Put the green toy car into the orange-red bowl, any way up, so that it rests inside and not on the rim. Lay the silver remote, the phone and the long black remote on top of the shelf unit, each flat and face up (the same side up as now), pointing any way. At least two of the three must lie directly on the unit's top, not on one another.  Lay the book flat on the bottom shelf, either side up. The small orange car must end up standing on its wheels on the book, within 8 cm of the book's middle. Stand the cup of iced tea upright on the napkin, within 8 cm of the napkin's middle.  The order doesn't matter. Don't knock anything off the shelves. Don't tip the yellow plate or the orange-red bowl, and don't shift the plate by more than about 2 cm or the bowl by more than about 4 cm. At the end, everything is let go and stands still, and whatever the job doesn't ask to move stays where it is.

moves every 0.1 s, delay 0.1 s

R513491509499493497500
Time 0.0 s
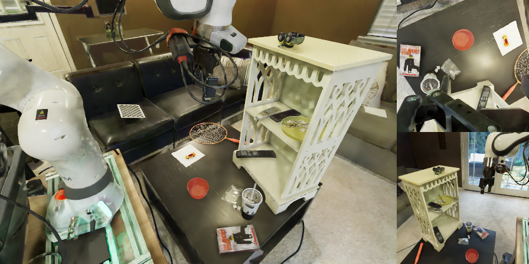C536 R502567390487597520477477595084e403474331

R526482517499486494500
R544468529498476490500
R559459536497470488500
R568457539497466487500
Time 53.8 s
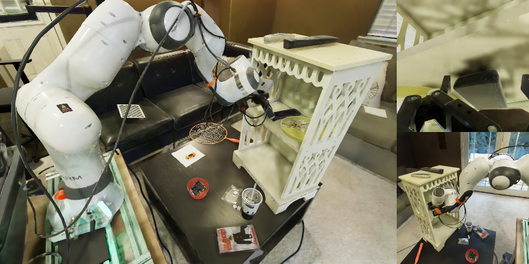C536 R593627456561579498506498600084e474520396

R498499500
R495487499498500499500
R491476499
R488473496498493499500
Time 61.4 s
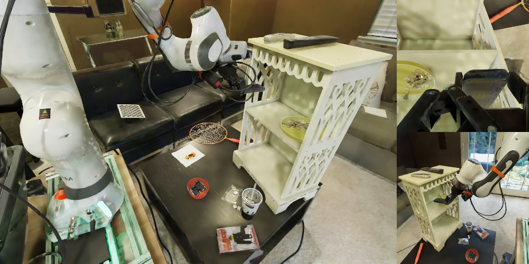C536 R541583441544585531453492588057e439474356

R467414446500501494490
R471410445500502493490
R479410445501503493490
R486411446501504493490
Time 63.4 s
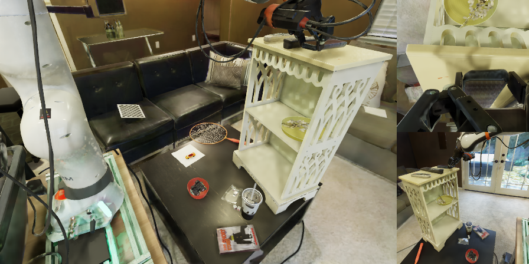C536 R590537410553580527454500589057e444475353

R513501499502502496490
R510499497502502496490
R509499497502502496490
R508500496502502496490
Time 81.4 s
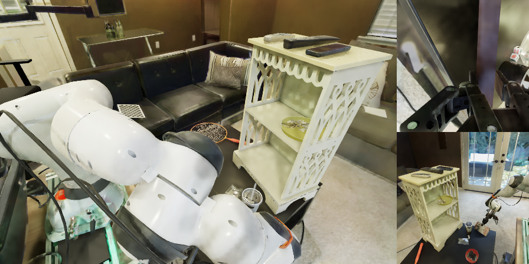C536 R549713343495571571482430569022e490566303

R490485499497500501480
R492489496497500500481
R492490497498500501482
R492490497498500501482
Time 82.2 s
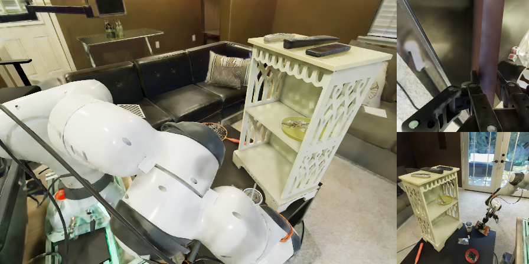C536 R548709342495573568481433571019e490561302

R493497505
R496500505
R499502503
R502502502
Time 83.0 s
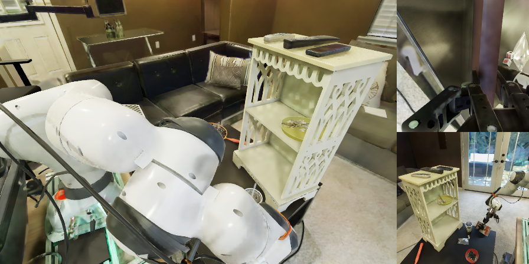C536 R546708343494573569482432571019e490559301

R504501500
R503502500
R502502500
R501502501
R500503501
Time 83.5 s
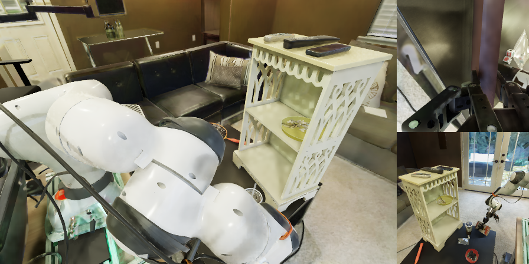C536 R547708343494573568482432571019e490559301

R499503501
R499503501
R499502501
hold
hold
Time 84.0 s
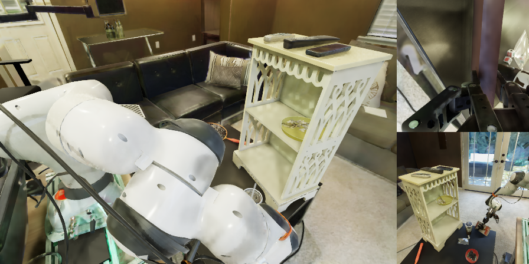C536 R546709343495572569482432571019e490559301

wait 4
R501482500499501500490
R503466501497502501490
R508440503493505503490
R510417504488508506490
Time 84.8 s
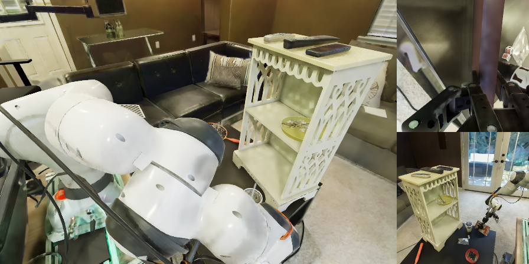C536 R548706344496573569483432571019e490556302

R513402509483512508490
R512395513480514510490
R510395520478517510490
R508398524477520510490
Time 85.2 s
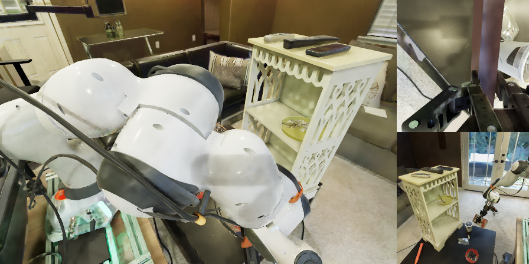C536 R557683347499580560495440580019e490535307

R506404528477523508490
R505409531478525506490
R505420540480528503490
R505430547482529501490
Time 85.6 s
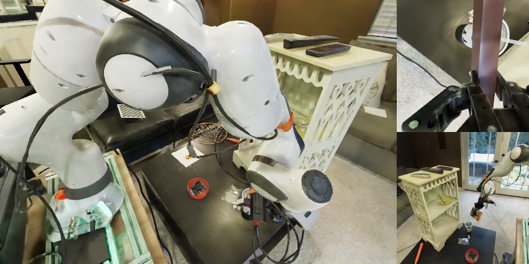C536 R564657358502590544516456589019e488510326

R505450559486531498490
R505468568489532496490
R506491573492532494490
R507508575494532493490
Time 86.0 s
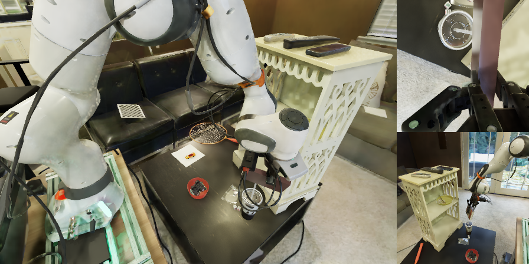C536 R567644378513595529541468585019e482500347

R510524574497530491490
R516535572499529490490
R524545569501527488490
R532551566502526487490
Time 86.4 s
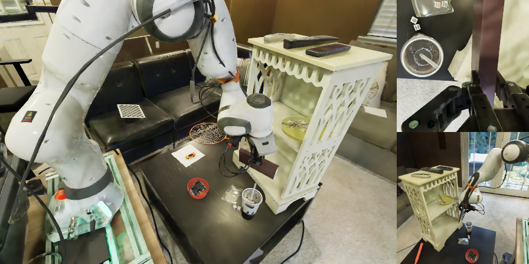C536 R566650403525594522561467572019e483505366

R542555564504524485490
R548557562506523483490
R555556558507521482490
R559555553507519482490
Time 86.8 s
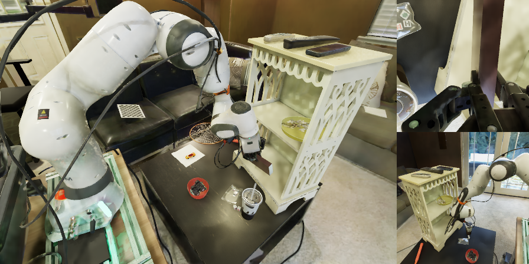C536 R572666423539590519572458555019e486525383

R558545542506515484490
R555534535505512485490
R546520528504507487490
R538509523503504490490
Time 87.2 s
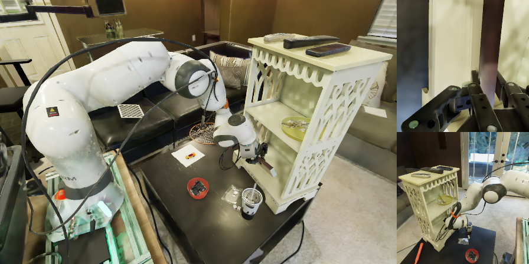C536 R583682433550585517574448542019e485550394

R528503519502502493490
R521499515501501495490
R515496513501501496490
R510495513501500496490
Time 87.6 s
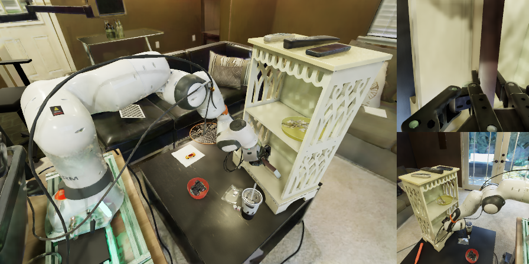C536 R589687435554582517573444539019e483561397

R508495512501500496490
R507495510501500497490
R506495509
R505496508
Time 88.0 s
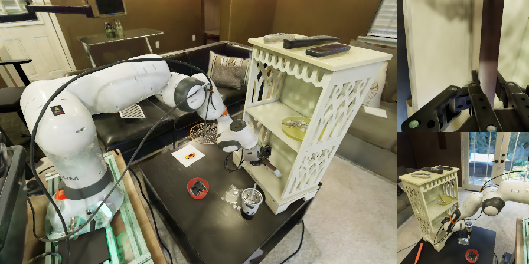C536 R590687436555582517572443539019e482564397

R501503505
R497510503
R493515500500500498514
R489521498500500498506
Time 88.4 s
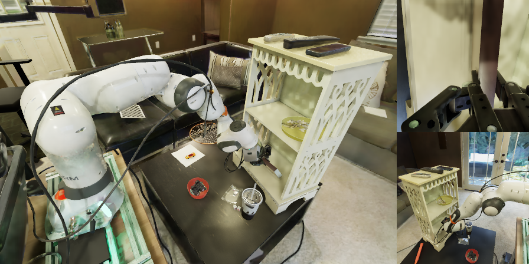C536 R590687436556581517572442539019e482564397

R486527497500500499511
R490526496
R500500500500500500500
R500500500
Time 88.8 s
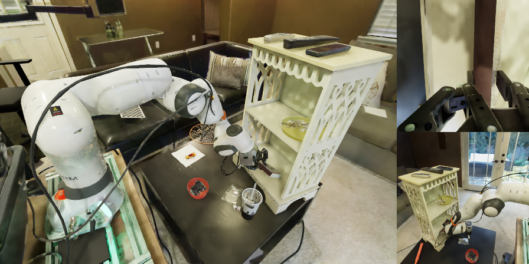C536 R586693435555582517573443537030e483567396

hold
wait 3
R501502502500499501509
R501505502500499501509
R501505503500499501508
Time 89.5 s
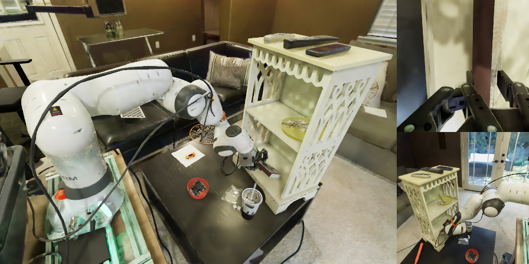C536 R586694435555582517574443537036e483568395

R503504504500499499505
R504503505500499498505
R505501506500499498505
R505500506
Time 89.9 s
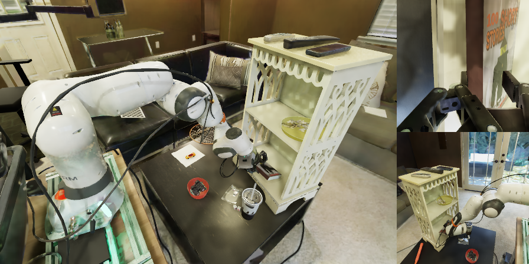C536 R584698434553583517575445537044e483570395

R506500506
R506499506500500498505
R507498506
R507497507
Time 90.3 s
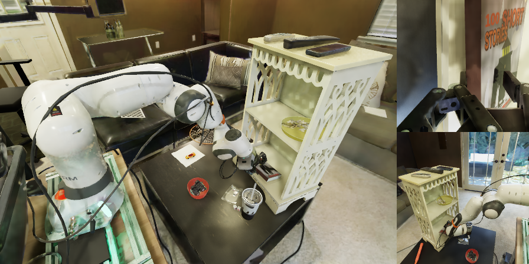C536 R584699434553583517575445537048e482571395

R506495508
R505493509
R505492509
R505492509
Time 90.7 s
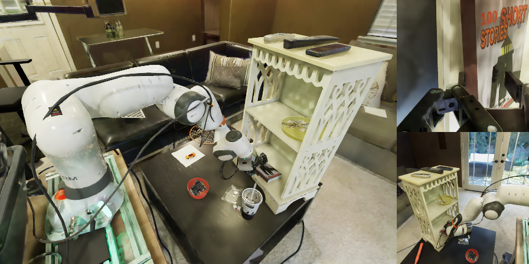C536 R585700433553583516575445537050e482572395

R503493508
R502496506
R501499502
hold
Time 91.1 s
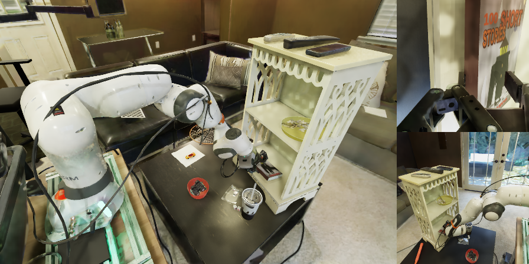C536 R586698436555582517573443537050e481572396

R501502497
R500501497
hold
hold
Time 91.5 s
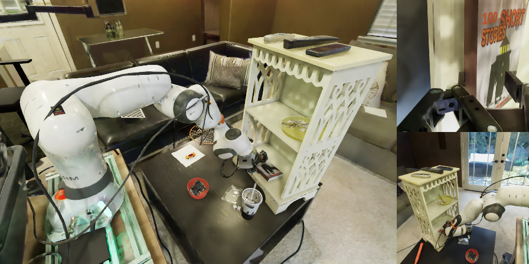C536 R586698435555582516573443537050e481573396

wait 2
R499499499
R498499499
R494499497
R491498495
R486497492
R481497489
